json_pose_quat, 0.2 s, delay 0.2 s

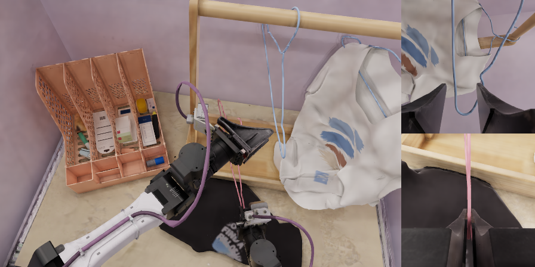R 341 -99 100, 92 30 -27, 31 -95 0, 4. L 449 -96 366, 78 -63 5, -7 -2 100, 40. Camera 144 3 912, 46 7 -88, 16 -99 1
{"right": {"position": [0.341, -0.099, 0.100], "rotation": [0.094, -0.788, -0.124, -0.595], "gripper": 0.004}, "left": {"position": [0.449, -0.096, 0.366], "rotation": [0.643, 0.632, 0.279, 0.332], "gripper": 0.040}}

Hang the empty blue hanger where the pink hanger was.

{"right": {"gripper": 0.000}, "left": {"position": [0.457, -0.095, 0.356], "rotation": [0.639, 0.638, 0.287, 0.318]}}
